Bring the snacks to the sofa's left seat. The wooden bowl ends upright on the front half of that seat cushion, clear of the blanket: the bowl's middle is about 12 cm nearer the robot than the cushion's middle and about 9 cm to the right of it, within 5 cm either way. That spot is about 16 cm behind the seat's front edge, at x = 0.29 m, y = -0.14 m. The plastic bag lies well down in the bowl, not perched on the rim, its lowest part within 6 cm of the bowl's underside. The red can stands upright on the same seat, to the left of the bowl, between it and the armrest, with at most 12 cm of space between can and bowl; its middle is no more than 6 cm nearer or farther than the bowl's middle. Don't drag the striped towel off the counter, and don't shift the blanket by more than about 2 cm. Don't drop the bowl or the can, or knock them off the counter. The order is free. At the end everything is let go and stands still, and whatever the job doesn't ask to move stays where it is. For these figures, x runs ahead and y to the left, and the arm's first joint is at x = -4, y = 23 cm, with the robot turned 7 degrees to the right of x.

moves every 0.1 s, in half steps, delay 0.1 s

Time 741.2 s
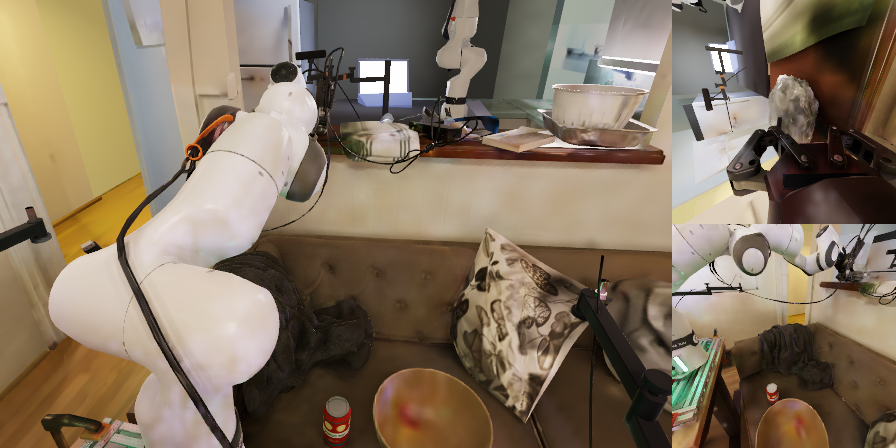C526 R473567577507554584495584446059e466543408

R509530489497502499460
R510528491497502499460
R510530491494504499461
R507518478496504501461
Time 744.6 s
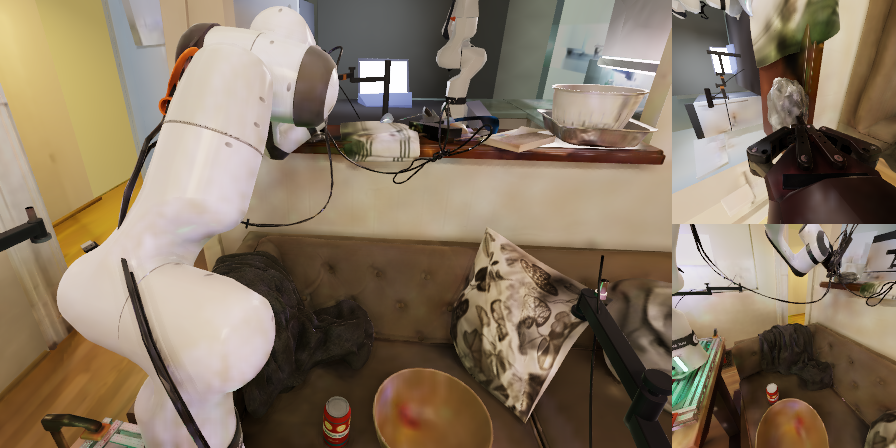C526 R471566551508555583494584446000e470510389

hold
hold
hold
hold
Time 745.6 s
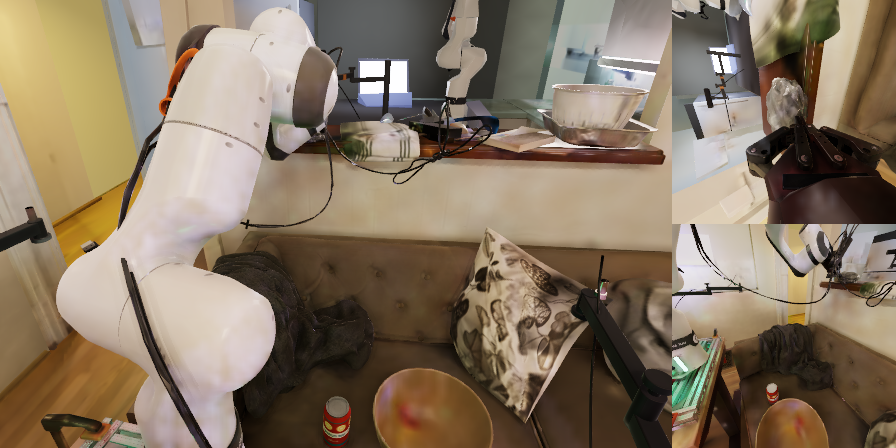C526 R471566551508555583495584446007e470511389

R500504500500500500540
R500504500500500500540
R500504500500500500540
R499504506509500499540
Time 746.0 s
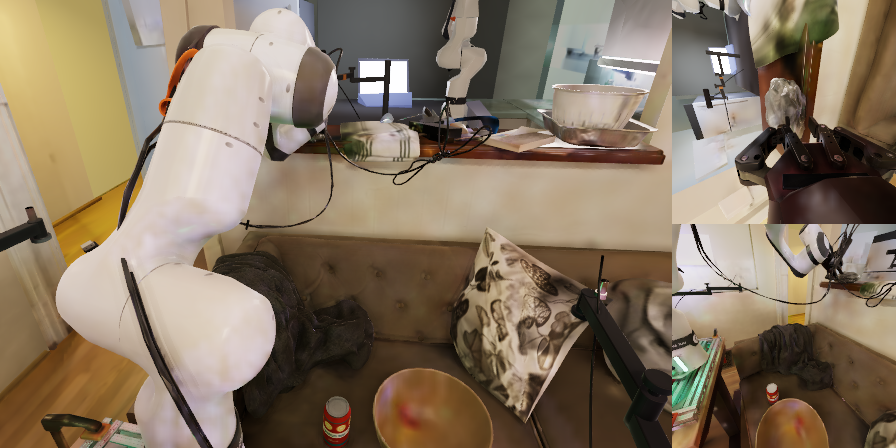C526 R471567551509555583494584445042e469511390

R501502512516500499540
R505510518521500498533
R499504520522498497524
R497504528529498497515
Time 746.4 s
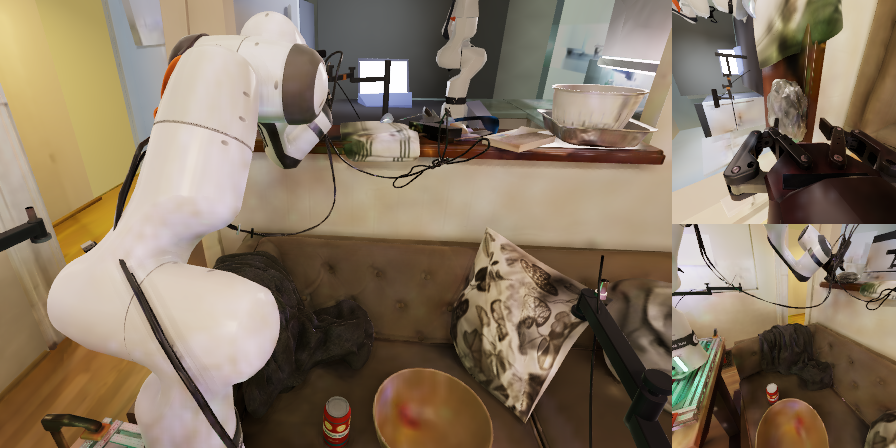C526 R472567552509548587495588452077e464512392

R494502538532498498506
R494500548534498497500e375592569
R492496556535498495500e400602567
R490496560534498494500e432604560
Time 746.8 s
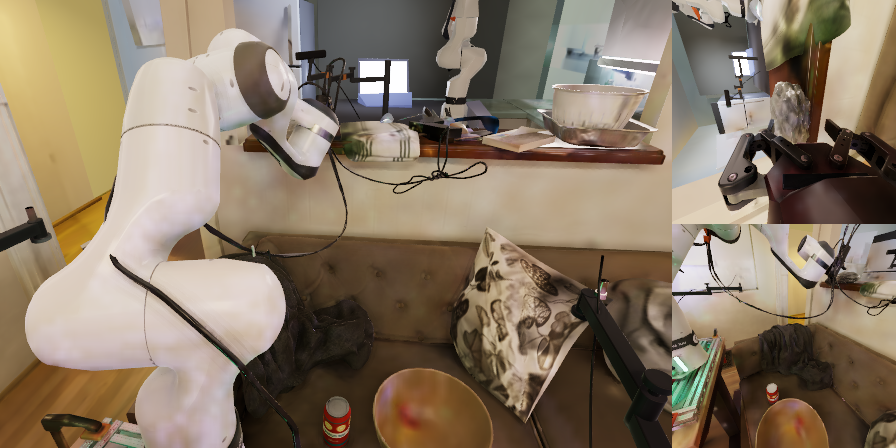C526 R473568555510538592494593463088e452518398

R494504548522496493500
R508512530512498492500
R526502514506500494460
R537490504504502495460
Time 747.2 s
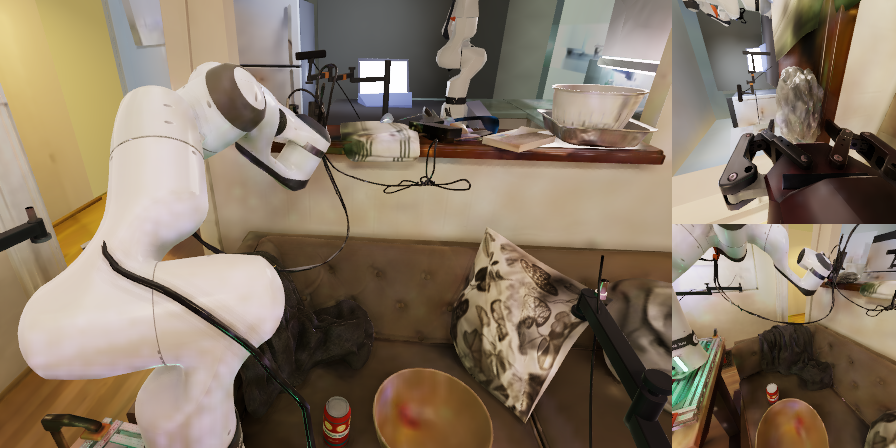C526 R468568561508527596495596473087e443528404

R534490501502502496460
R532494500501502497460
R531498499501502497460
R529498497499502498460
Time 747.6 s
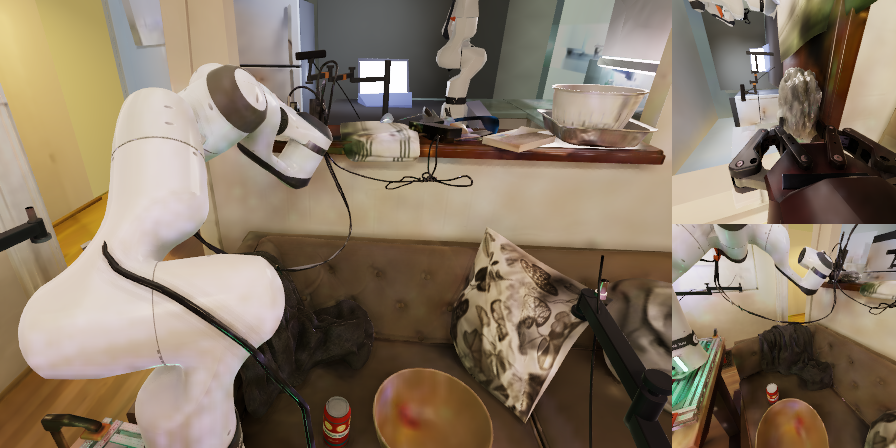C526 R469565562508526596497597475053e444529404

R526502485498502497460
R524504472498502497460
R525506462498502497460
R524508453496504498460
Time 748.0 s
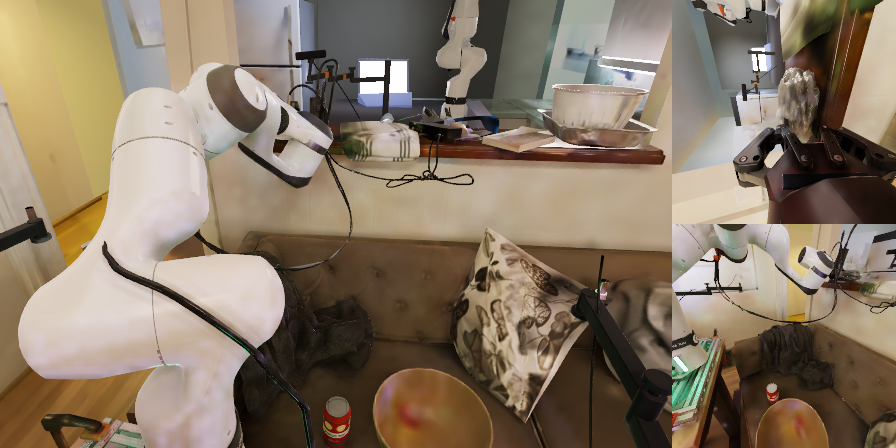C526 R469564562507525597497597475042e444529404

R525510459496506501490
R523510466496506501490
R524508472496506501490
R527508475497506499490e506470484
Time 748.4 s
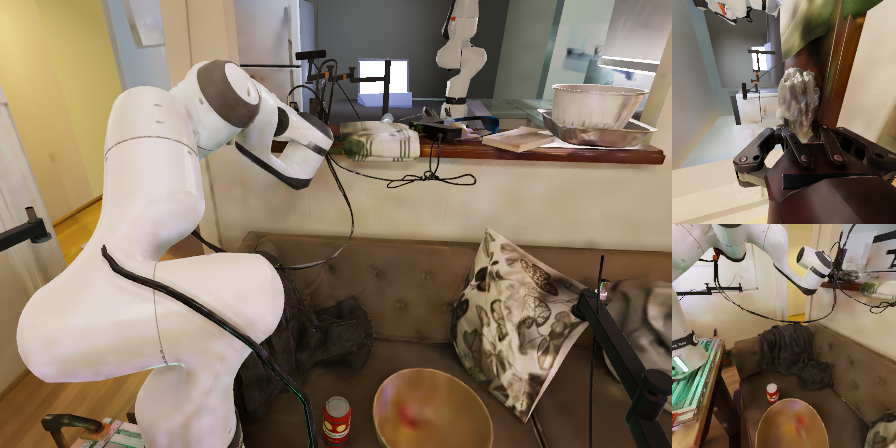C526 R468564559507525597498597475042e441527403

R528508477497506499490
R524508479496506501490
R520512479496504501490
R520512484
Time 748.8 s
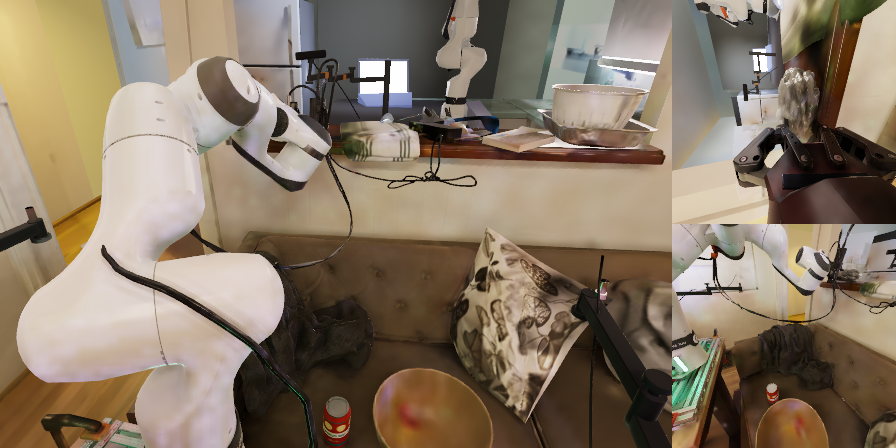C526 R469564558508524597498597476042e441525402

R518510490
R509510496
R506506501
R501502504
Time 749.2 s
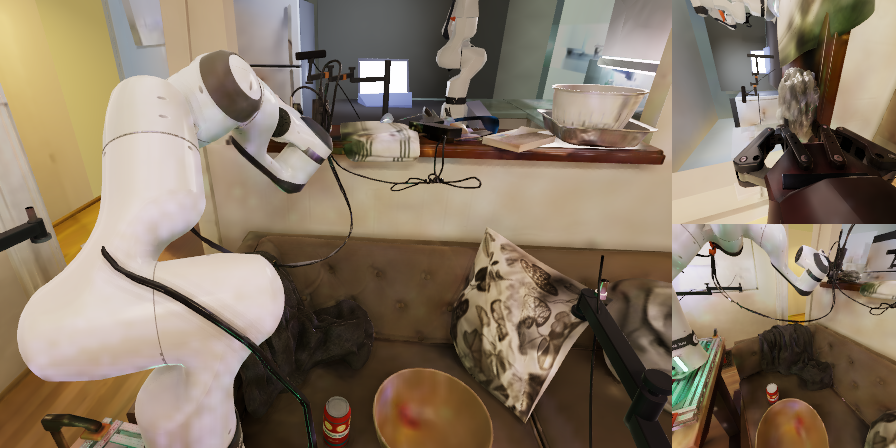C526 R471565556509526596497597474042e442523401

R502500506
R502500506
R502500506
R502500506
R502500506
R501500504
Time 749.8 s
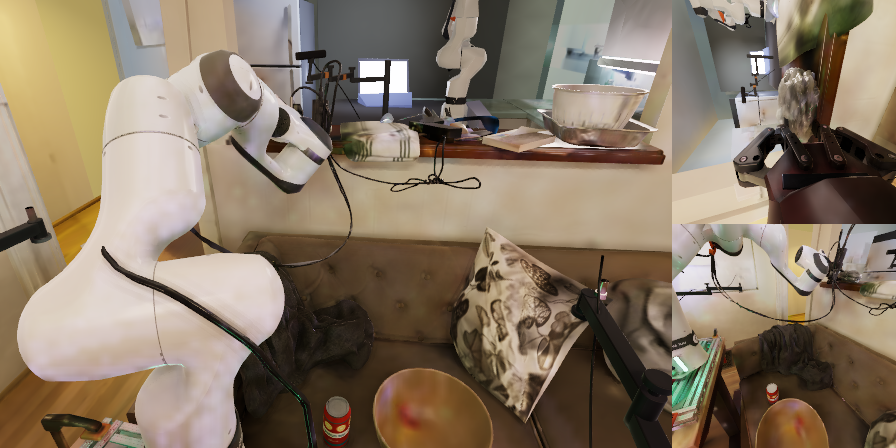C526 R472565556510526596497597474042e442523401

R501500504
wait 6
R496506491
R495510479
R494510470
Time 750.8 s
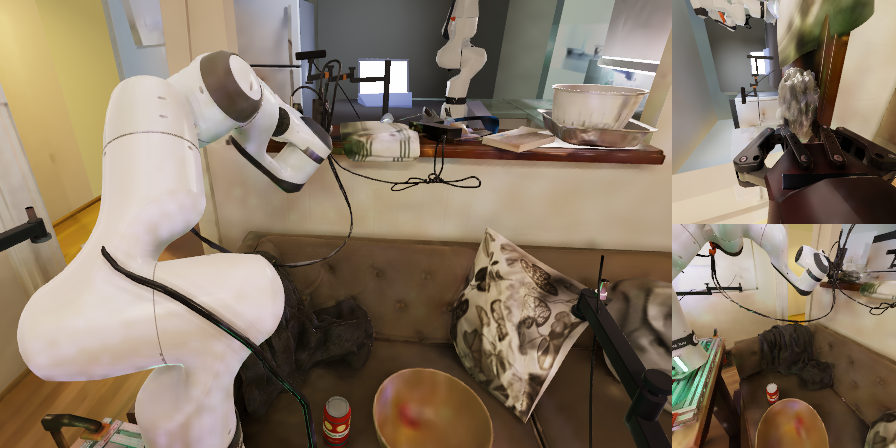C526 R472565556510526596497597474042e442523401

R493512461
R494512466499498498540
R496514469499500498540
R497512473497500499540
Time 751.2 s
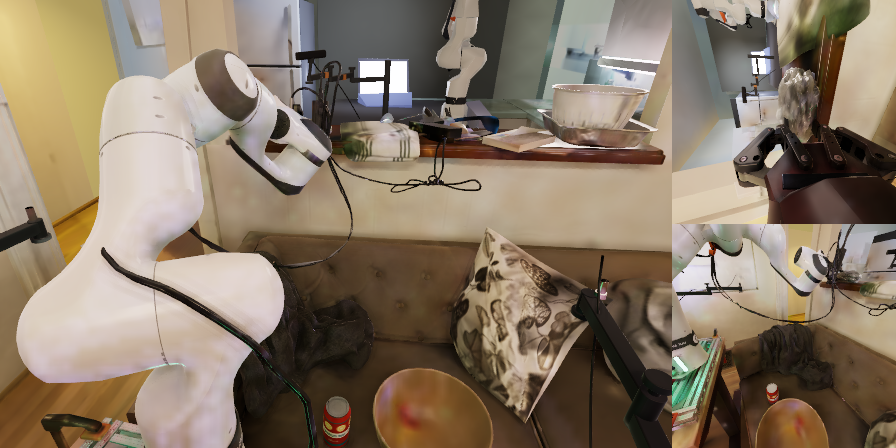C526 R472566555509525596497597475046e441523401

R496508476500500500539e498478487
R495500479500500500530e498480487
R495498479500498500521
R495496479498498501512
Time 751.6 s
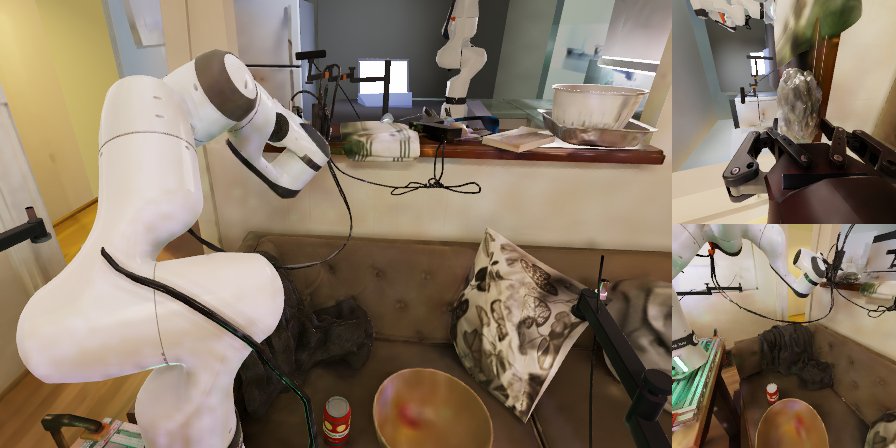C526 R471568554510526596498597474080e441523401

R500494483
R498496487
R496500493
R496502498
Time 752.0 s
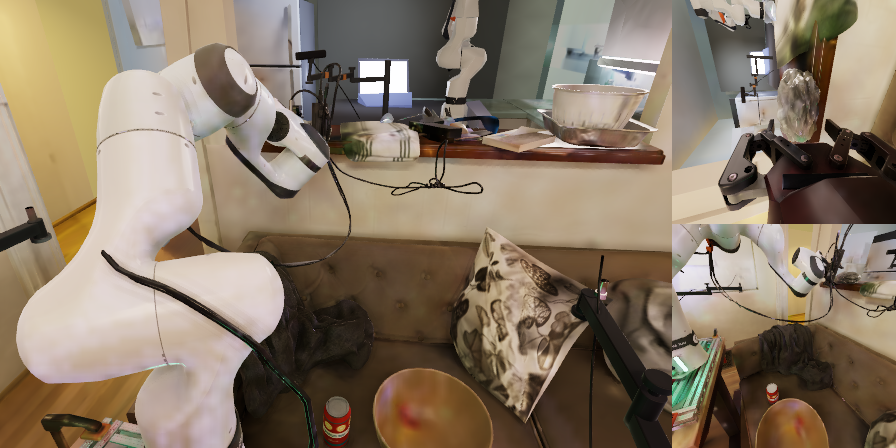C526 R471567552509526596497597474088e441520399

R498504501
R501504504
R502502503
R501502504
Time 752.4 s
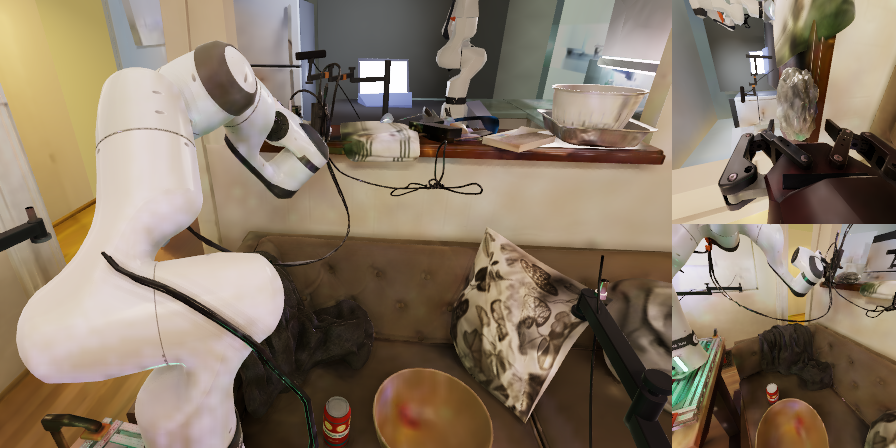C526 R471567551509526596497596474088e441520399

R501502504
R502502503
R503502505
R503500505
R503500505
R503500505
R503500505
R503500505
R503500505
R503500505
R502502503
R501502504
R499502503
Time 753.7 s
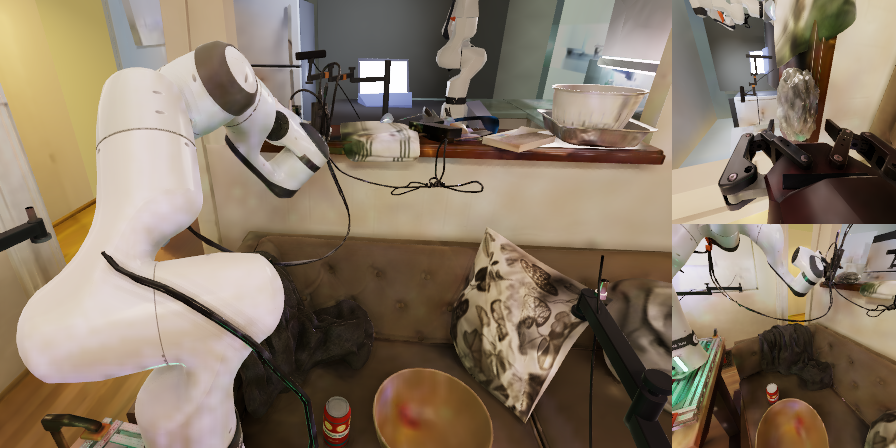C526 R471567551509527596497596474088e441520399

hold
hold
hold
hold
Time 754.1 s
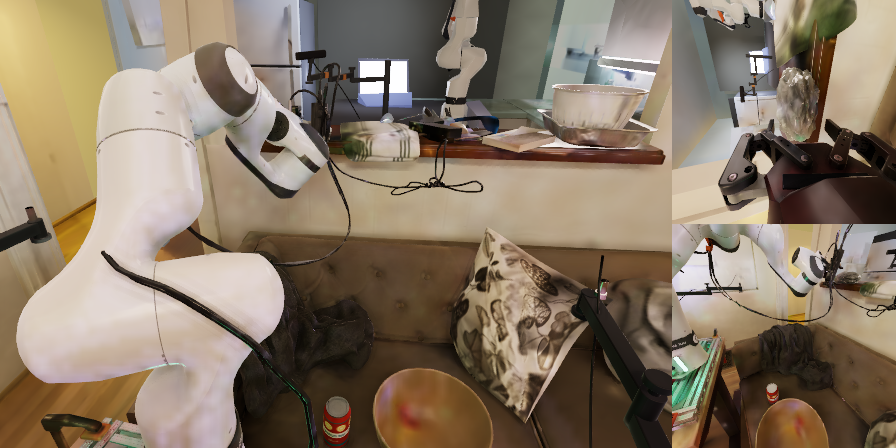C526 R471567552509527596498596474088e441520399

hold
R514504507504498499500
R527506515509496499500
R535508527513496498500
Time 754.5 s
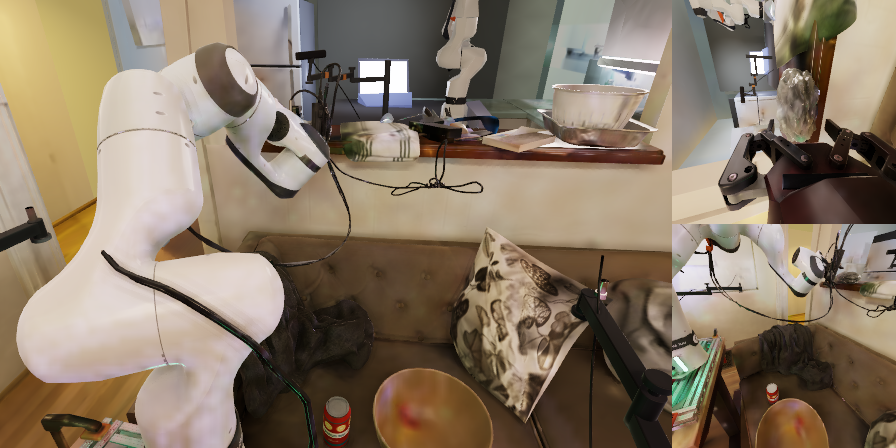C526 R472567552509526596497596474088e442521400

R536504536516494499500
R530494538518496498500
R520488540517496496500
R508484530514498496500
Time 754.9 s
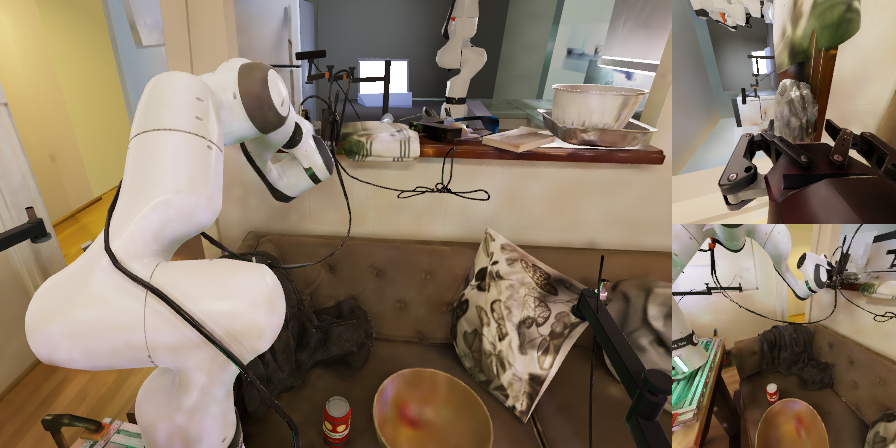C526 R478570556508523597497597477088e452524402

R497486521511498498500
R492484513508498497460
R493482507508498497460
R495482503505500497460
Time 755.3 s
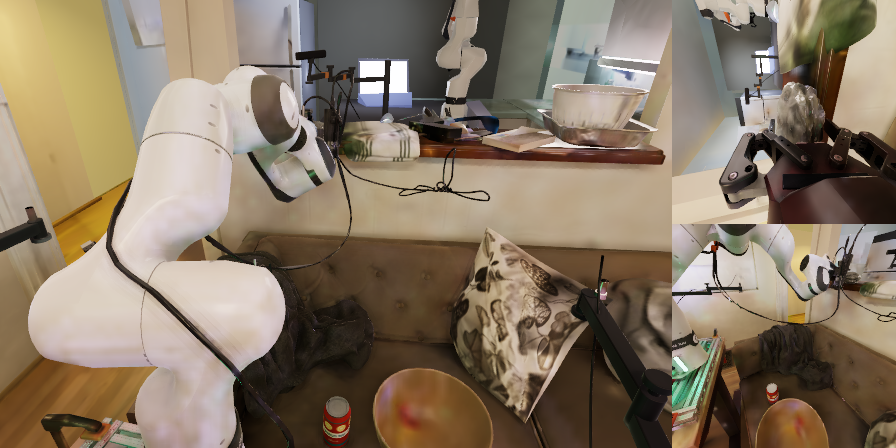C526 R478569559507520598497598480081e455528404

R498482501505500497460
R498484501505500497460
R499484498503500498460
R499478491503500498460
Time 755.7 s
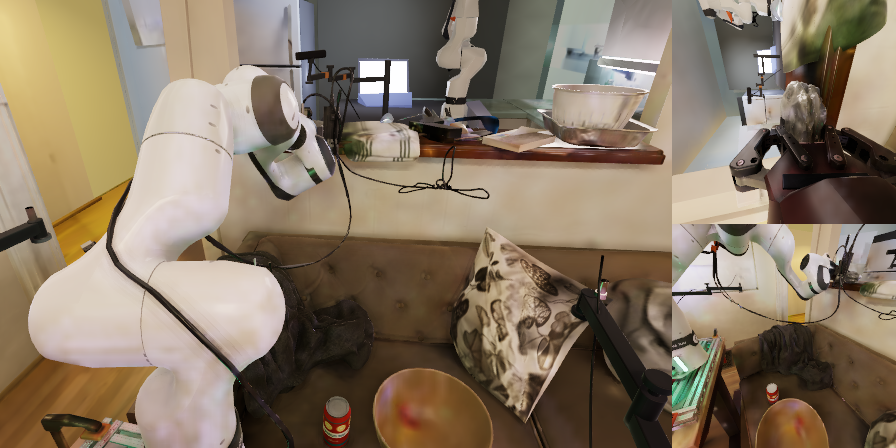C526 R478567560507519598498598481053e455528404

R498474482502500499460
R495460472502500499460
R493444461501500497460
R493444457e505430458
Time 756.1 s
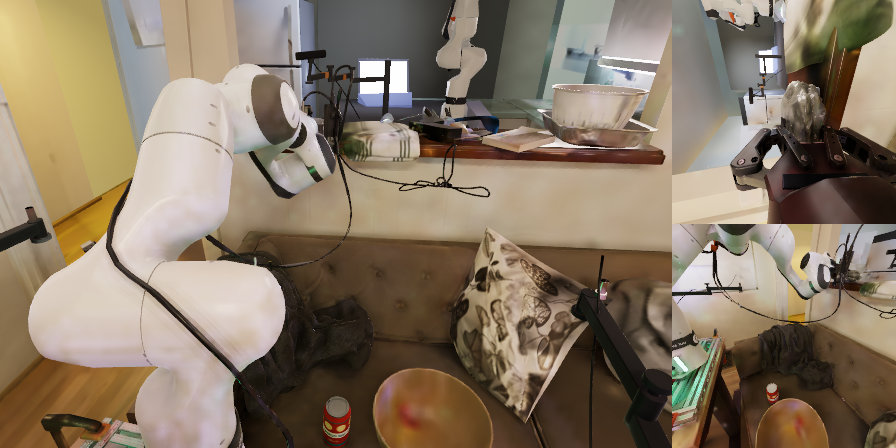C526 R479564560507518598497598482052e455527403

R490450453e504430456
R488470457
R490484463
R490496471
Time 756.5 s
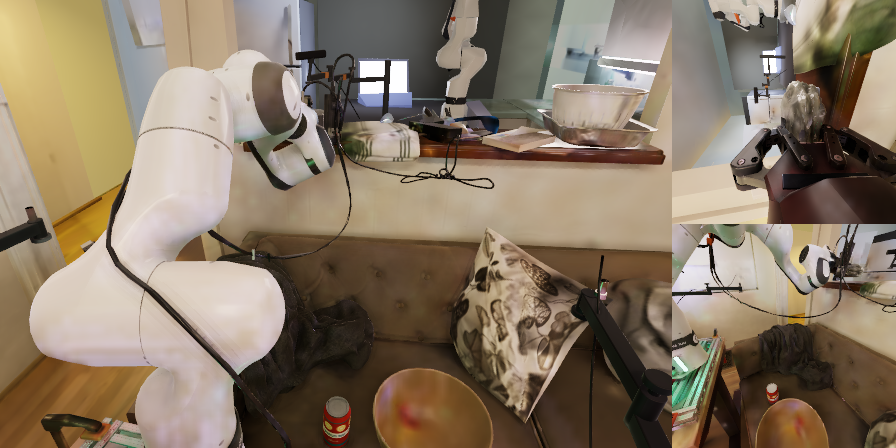C526 R479557557507516598498599484051e456522401

R490500475
R493498478
R493496478
R495496479
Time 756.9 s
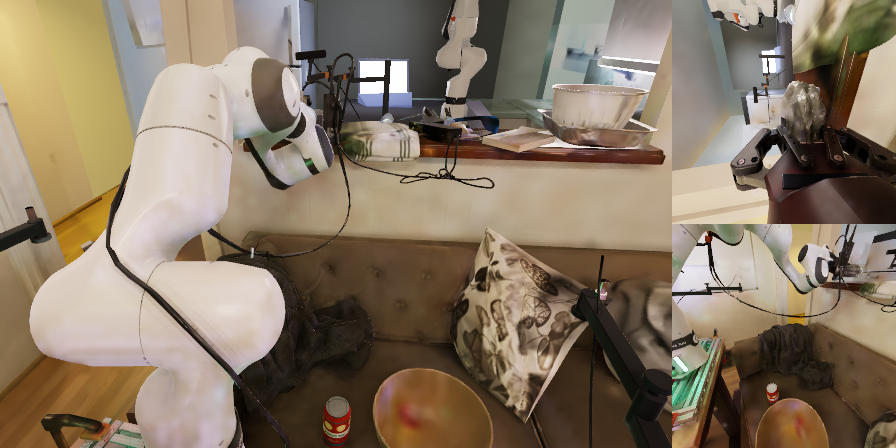C526 R478557556507517598498599483051e456520399

R498502482
R501510487
R504514492
R505512497
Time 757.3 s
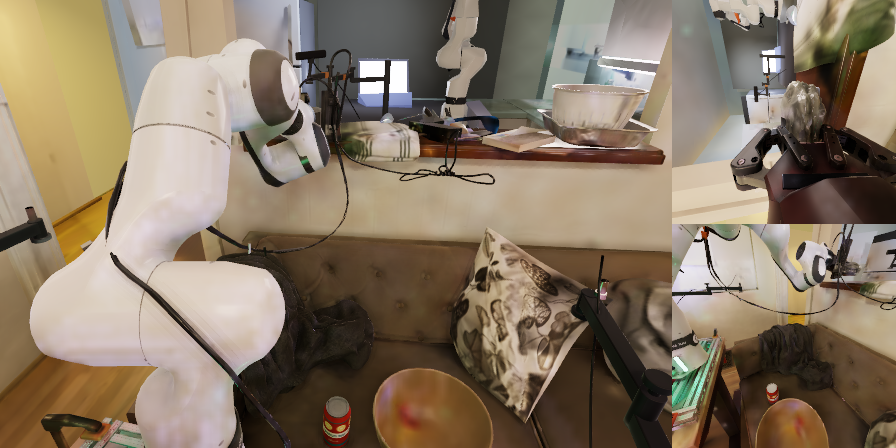C526 R477556554507518598499598482051e455517398

R504508502
R501500504
R499496506
R499496506
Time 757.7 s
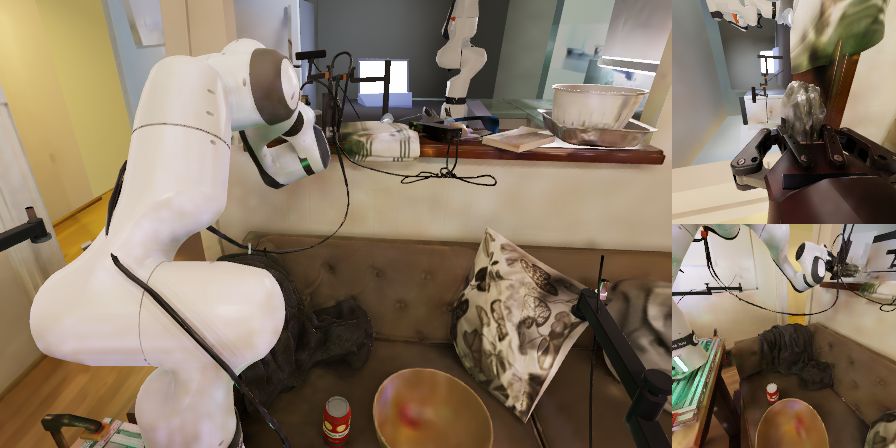C526 R478558553507519598499598481051e456517397

R499496506
R499496506
R499496506
R499496506
R499498506
R499500506
R501502504
R501504504
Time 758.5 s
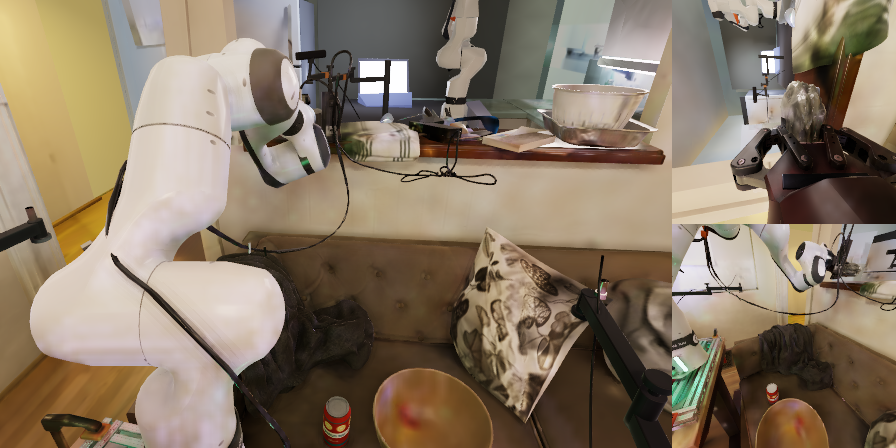C526 R478557553507518598499598482051e456517397

R499506503
R499506503
R499504503
hold
hold
